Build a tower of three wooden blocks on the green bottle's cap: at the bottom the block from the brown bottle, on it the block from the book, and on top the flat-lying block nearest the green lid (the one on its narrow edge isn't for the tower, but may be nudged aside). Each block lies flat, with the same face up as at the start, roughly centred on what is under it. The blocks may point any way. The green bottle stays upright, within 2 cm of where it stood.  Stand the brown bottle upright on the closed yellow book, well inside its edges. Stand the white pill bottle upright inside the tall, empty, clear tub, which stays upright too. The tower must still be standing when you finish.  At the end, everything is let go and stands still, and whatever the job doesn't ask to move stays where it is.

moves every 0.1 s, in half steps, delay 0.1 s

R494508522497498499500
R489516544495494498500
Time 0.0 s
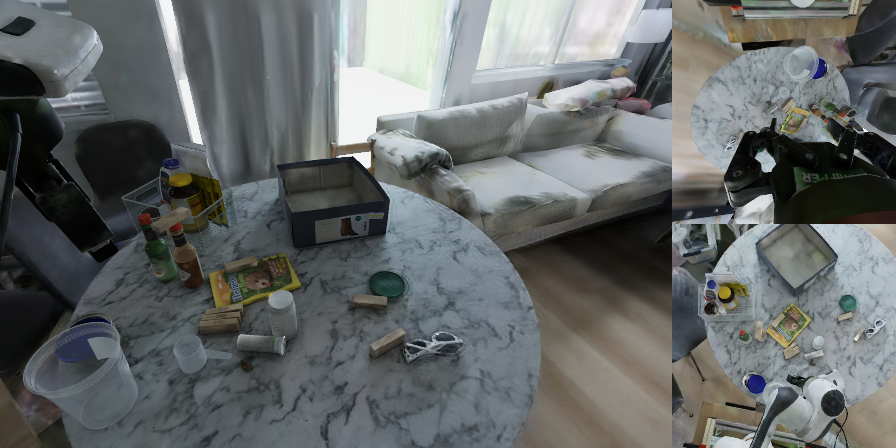C535 R434555323494596527425478563088e335486244

R482524569492492497494
R482530589492492497494
R482534598492492497492
R483536599492494497500
R484536597492494497494
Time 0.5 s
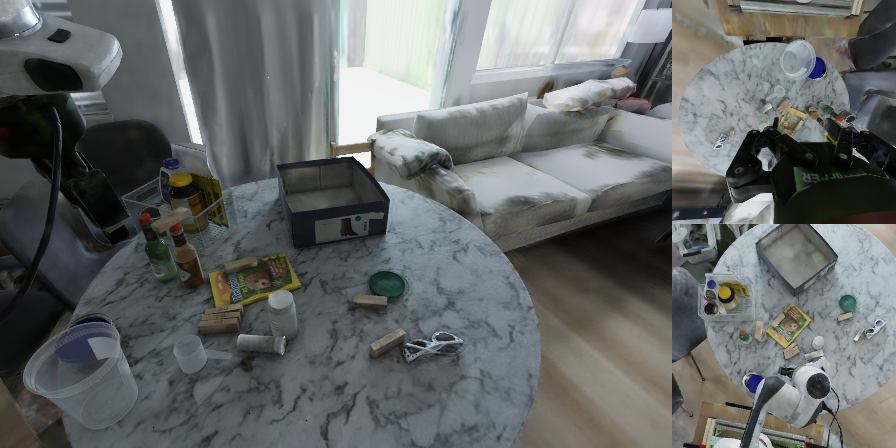C535 R430558335494597522421482558080e339484246

R484534597492494497500
R484532597492494497494
R484530599492494497500
R487526600492494497494
R489526603492492497500
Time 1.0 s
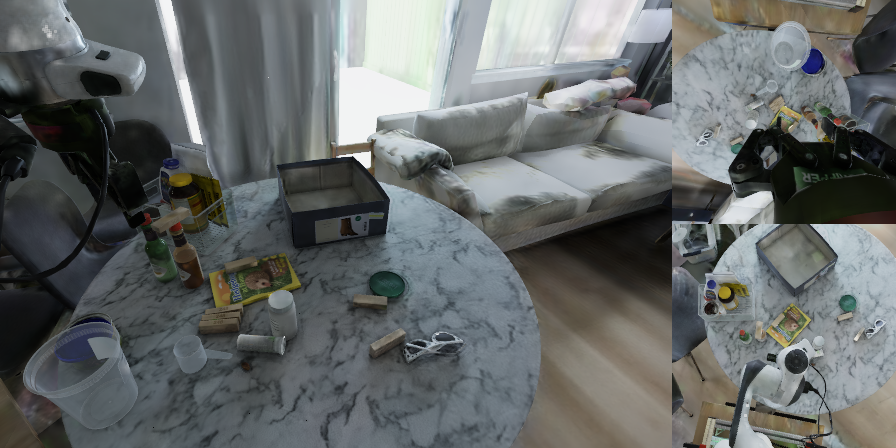C535 R425565349495599516417487555073e345479253

R489526603492492497493
R489526605490494498500
R488526606490494498494
R488526608492494497500
R488528608492494497495
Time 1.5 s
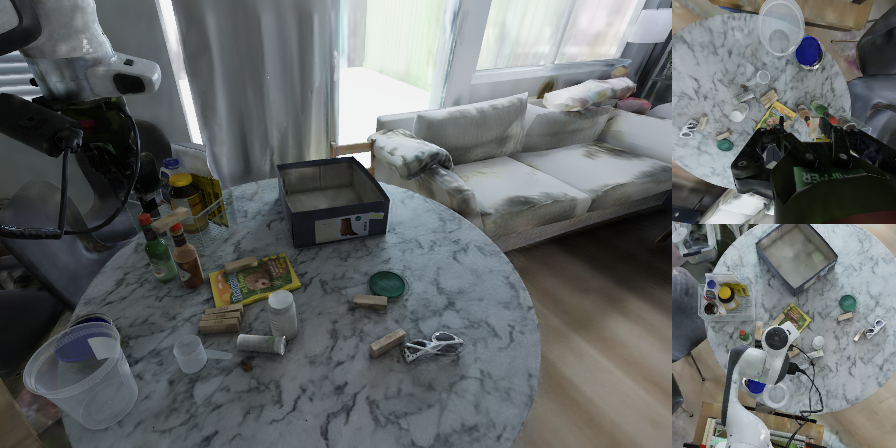C535 R421570365497600509413493549065e353475265

R488530606492492497500
R490532601492494497495
R494530590492494497500
R499528577492496497500
R504524564494496496500
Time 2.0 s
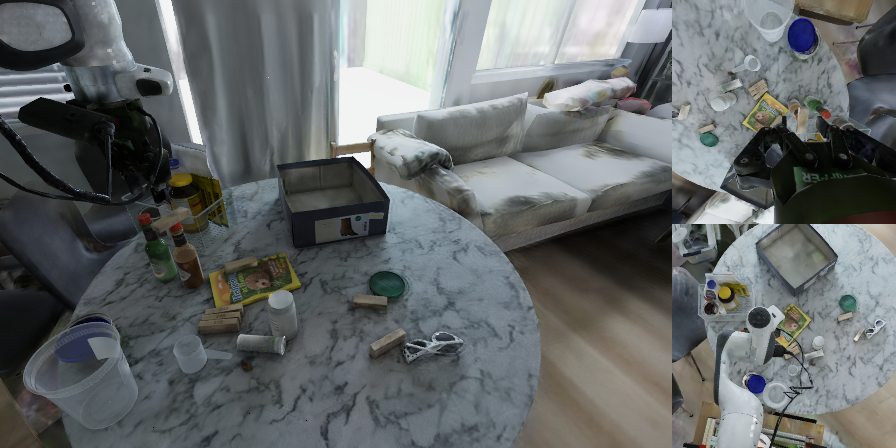C535 R416577382497600504410496544057e360474280

R506520554496498495500
R507516545498498495500
R508508534498500495500
R509508526498500495500
R510508522
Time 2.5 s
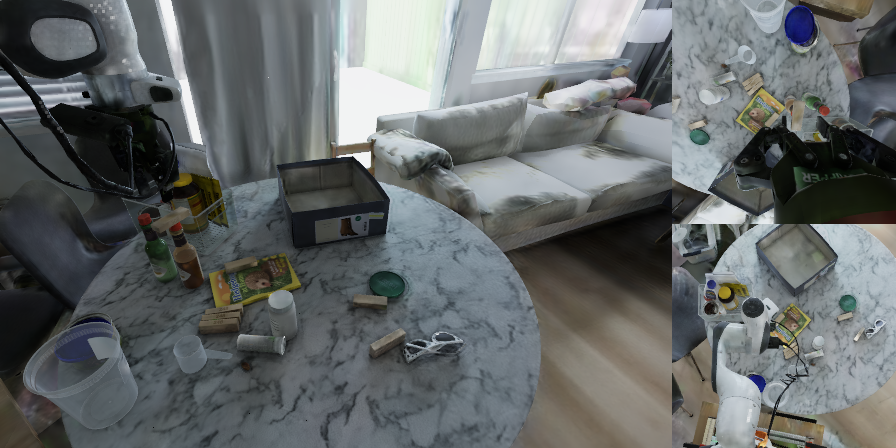C535 R415581389497600501409497542057e364474288

R508510523
R508512523
R506514524499500494500
R507510521
R508506518
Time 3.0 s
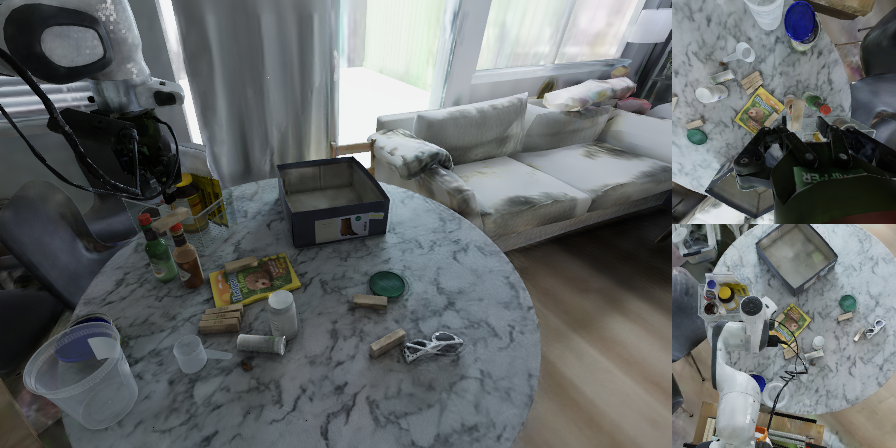C535 R414583391498600500409498541057e365474290

R509500516
R510498513
R507496510
R503498507
R502500504
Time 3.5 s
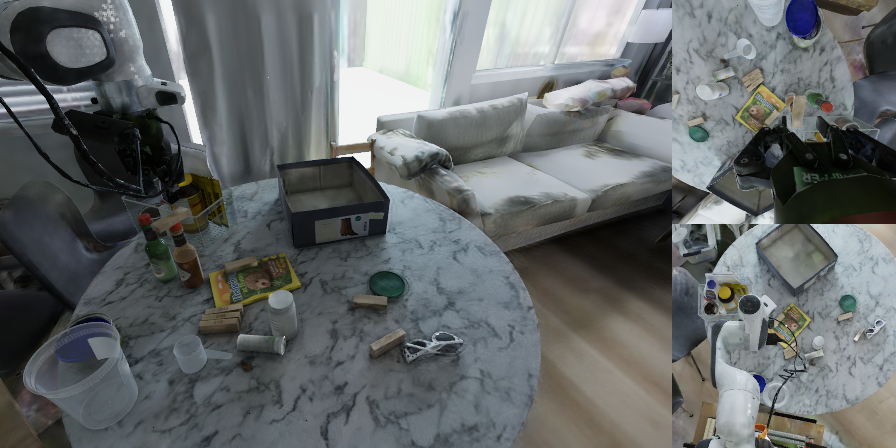C535 R415584392500600500409500541057e365475292

hold
hold
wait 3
R500514500500504500500
R498530501500508500500
R498544501498510501495
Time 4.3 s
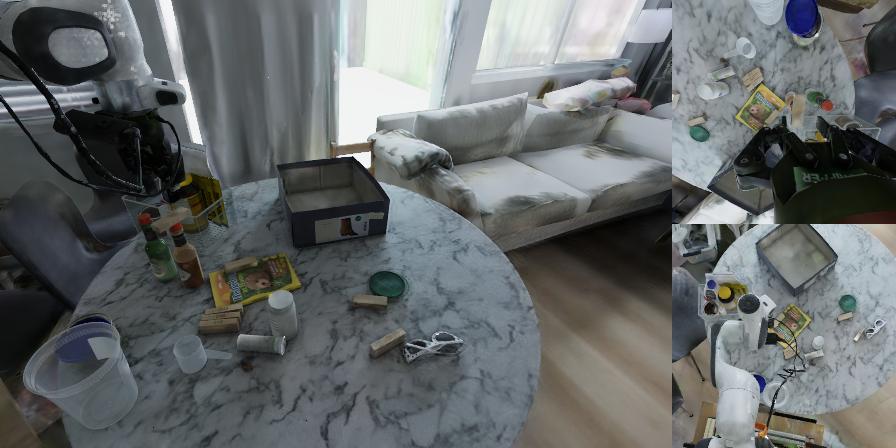C535 R416584393500600500409500542057e366475293

R497552499498512501495
R495558498498508501495
R494560496
R495544493
R495528493
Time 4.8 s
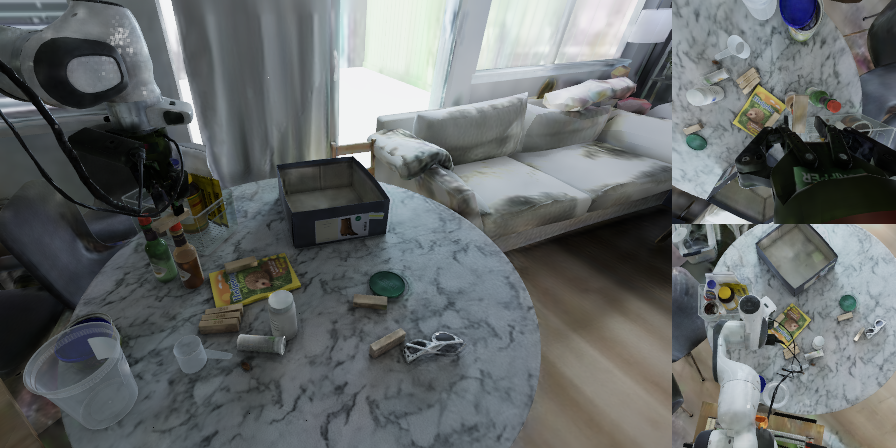C535 R416593394500600499412500547051e368476297

R497512493
R497504493
R496502491
R496502491
R496502491
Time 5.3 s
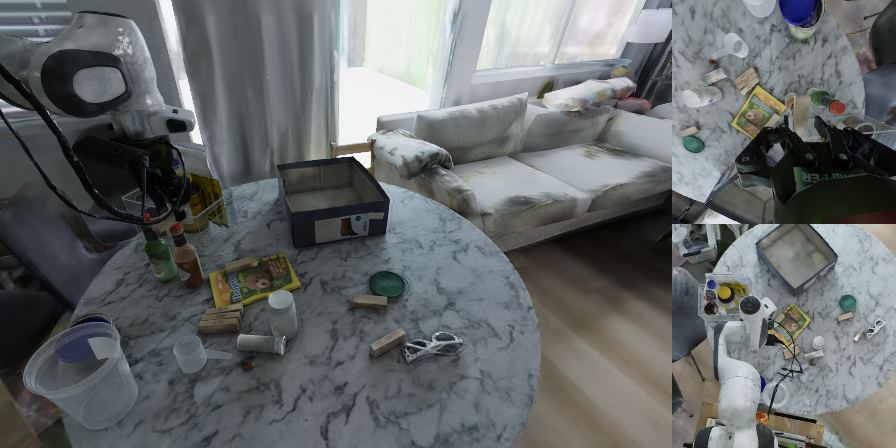C535 R416596395500600499412500547051e369476299

R496502491
R497500493
R498498495
R498496496502500499460
R499496498502500499460
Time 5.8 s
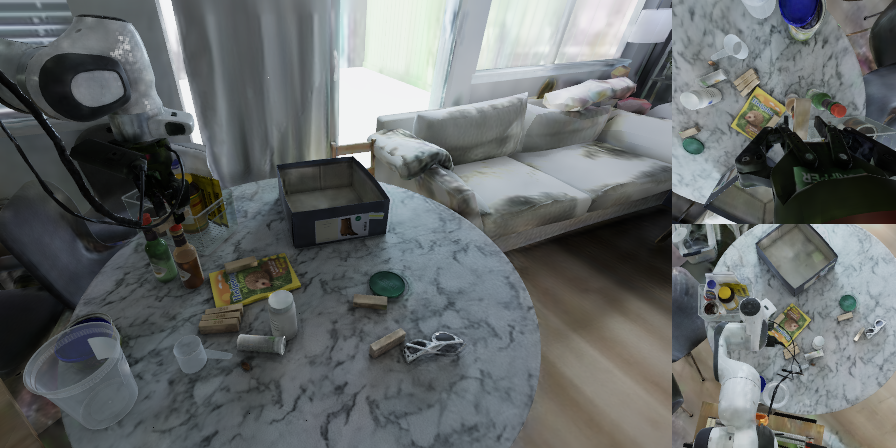C535 R415597394500600499412500547050e369476298

R500498500500500500460
R500500500500500500461
R500502500500500500470
R500502500500500500476
R500502500500500500476
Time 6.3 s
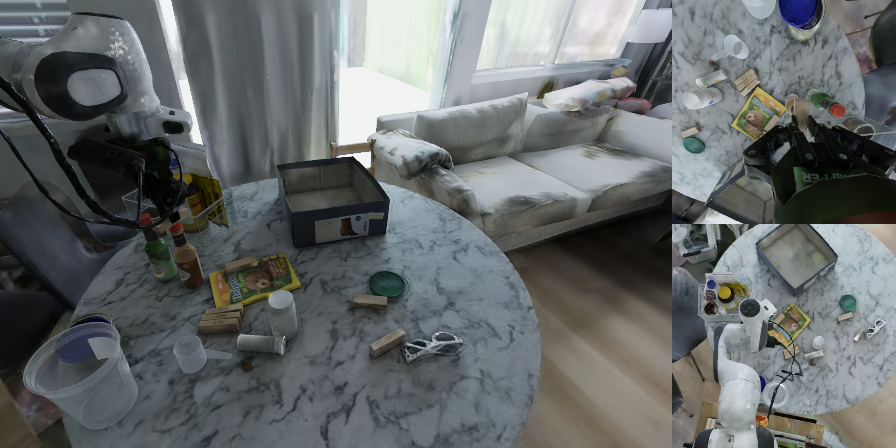C535 R415596393500600500412500547024e368476297

R500502500500500500476
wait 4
R500486500
R500470500
R495450502500516500490
R489432505498532501490
R483442505498544501490
R479458507496544502490
R483478505496538502490
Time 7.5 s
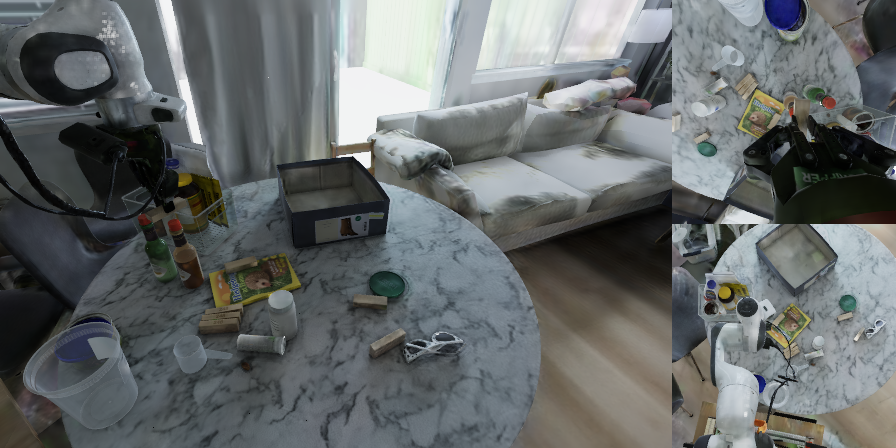C535 R414590394501600501418500558024e366475294

R485492505495530504490
R486498504495524504490
R485502505495522504490
R483504505495520504490
R486504504495514504490
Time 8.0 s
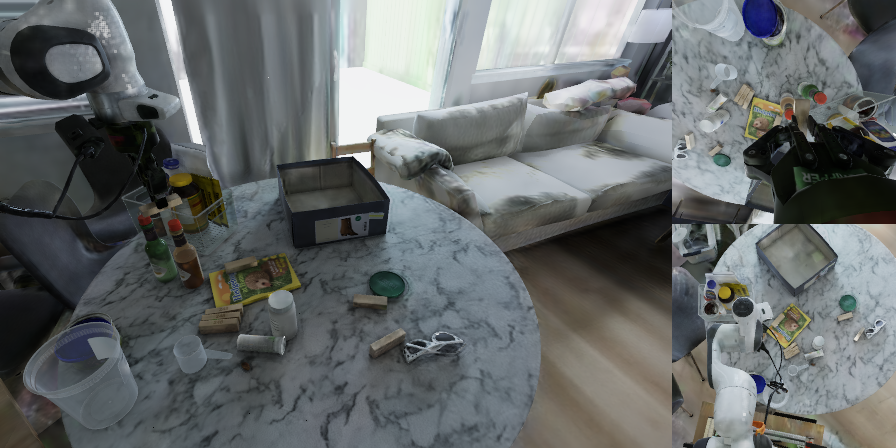C535 R411588395501600502433499574024e365475293

R490502502495508502490
R495502502
hold
hold
hold
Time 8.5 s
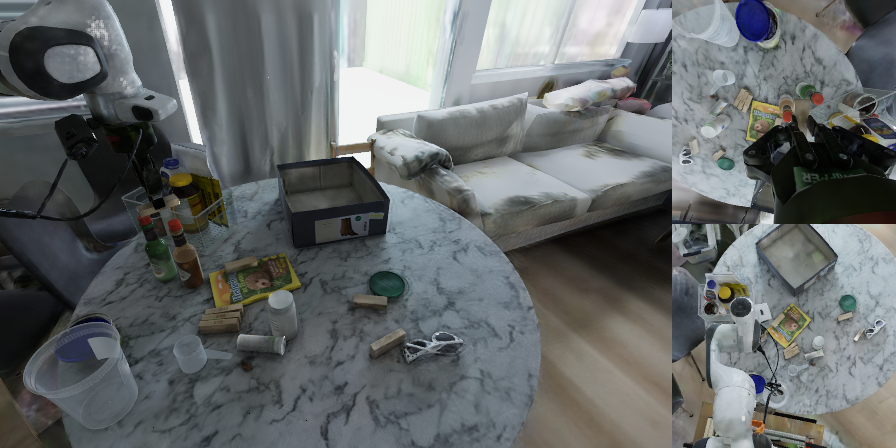C535 R410589396501600501436500577024e365475294

hold
R502496504
R502496505
R504496505
R503498503
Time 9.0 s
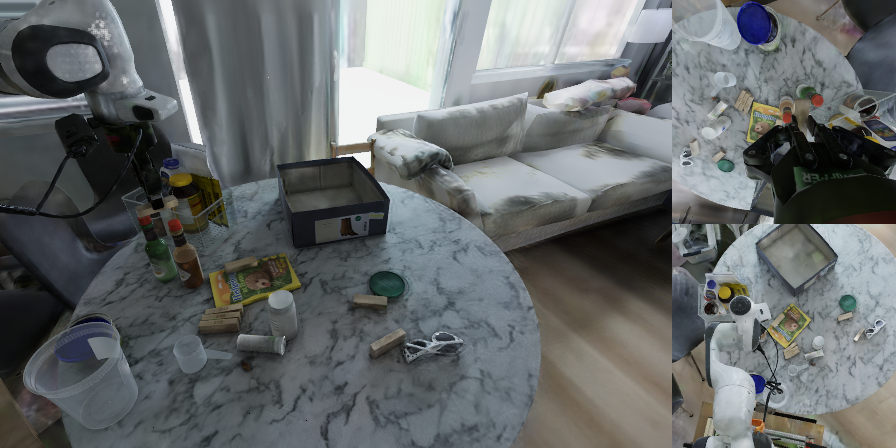C535 R409589395500600499436501577024e366475294

hold
hold
hold
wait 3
R470500507
R443500514
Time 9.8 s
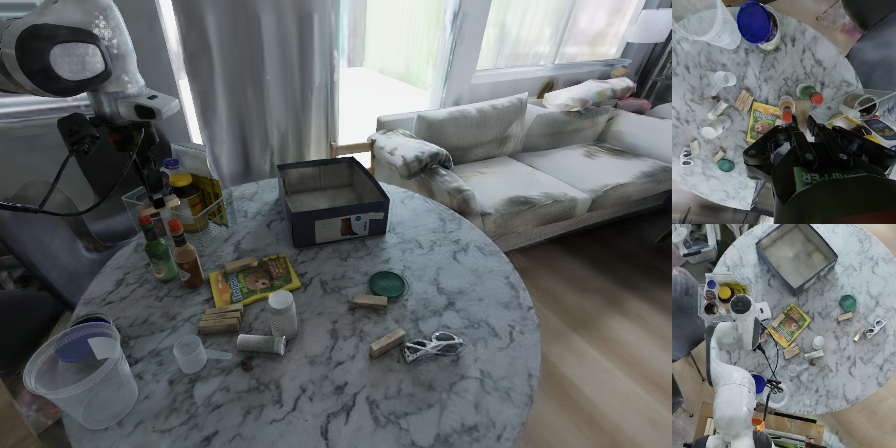C535 R409589396500600499436501577024e366475295

R427508519
R423514519
R445526509
R468534501
R488536499
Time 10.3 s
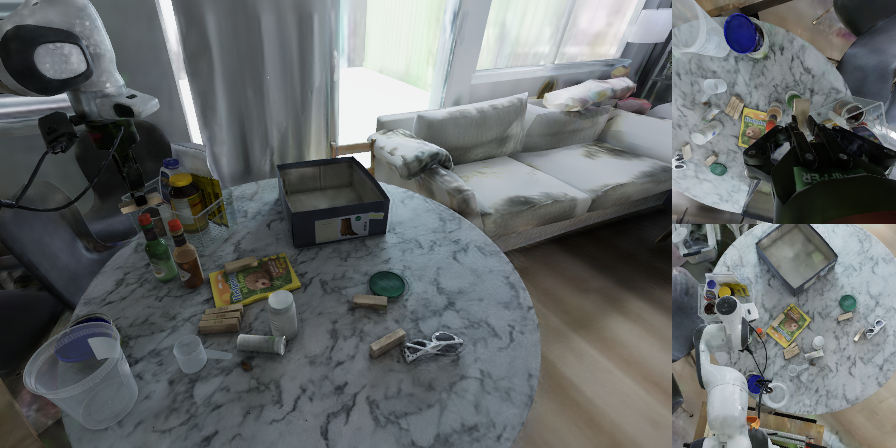C535 R398590399500600498436501577024e365475296

R497536499
R501528502
R501520502
R501512502506500499490
R501508502506500499490
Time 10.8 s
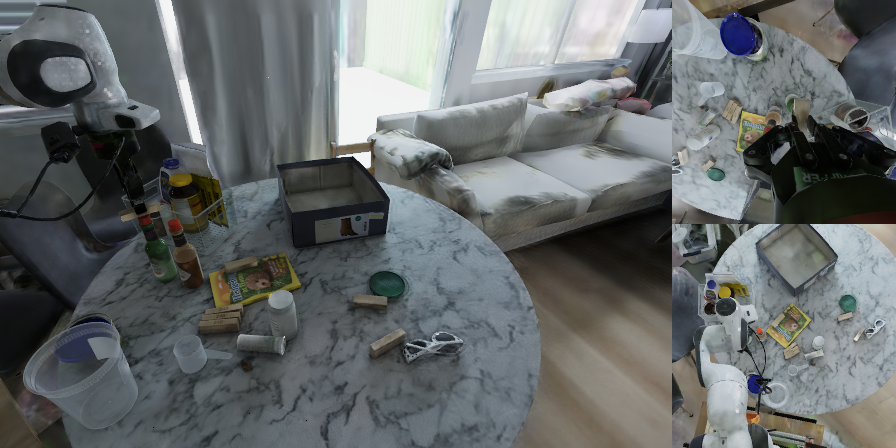C535 R397594399499600497436502577024e365476298

R500508500506500499490
R499508498
R498506496
hold
hold
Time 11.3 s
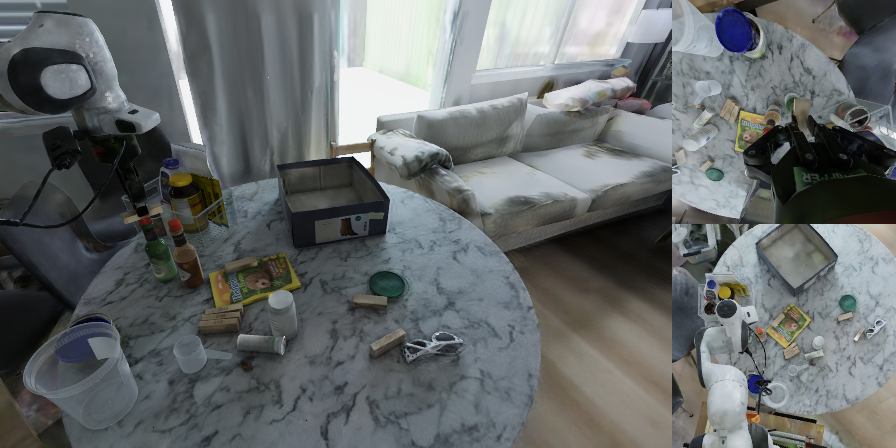C535 R397596400500600499436500577025e365476298

hold
R498498496500500500526
R498498496500500500526
R498498496500500500526
R497498499500500500518
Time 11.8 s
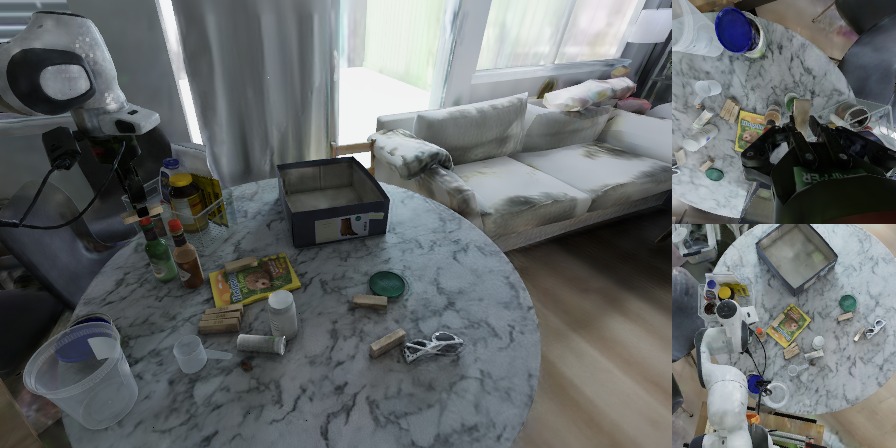C535 R397596399500600499436500577036e365476298

R498498501500500500510
hold
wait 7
R500484500
R500468500
R507440501499502503500
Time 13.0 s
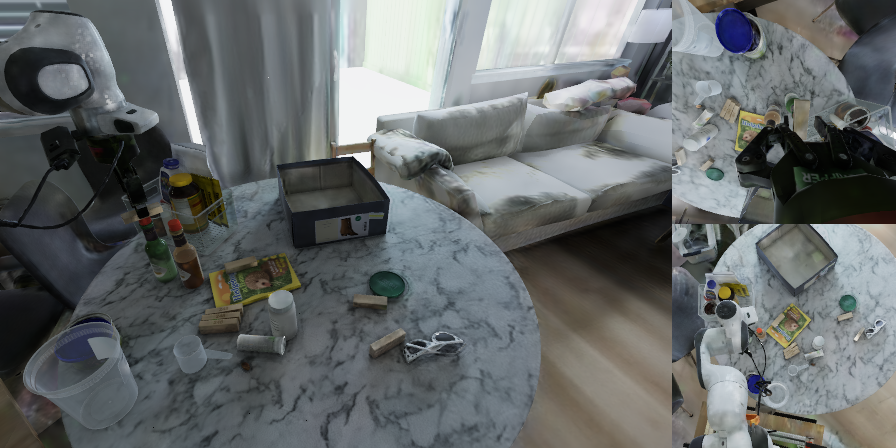C535 R397595399500600500436500577050e365476297

R513414501497504503500
R537418505494506507500
R560432508493508510500
R579468511492510512500
R591500513491508515500
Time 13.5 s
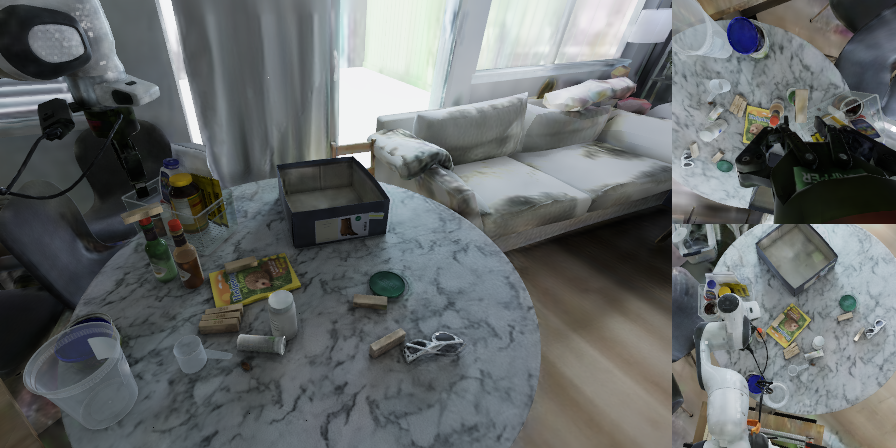C535 R402583399500600500439500579050e364475294

R589534518491506515500
R584556522489506516500
R574570524489506516500
R569576527489506516500
R566578526491506515500
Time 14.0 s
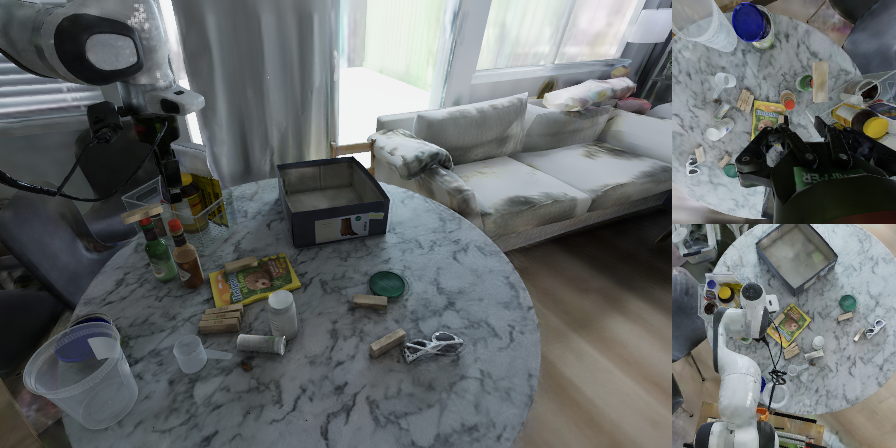C535 R418588400493600497446499584050e371478302

R563580525491506515500
R563580525493504514500
R563582525493504514500
R563582525492506512505
R563584525492506512505
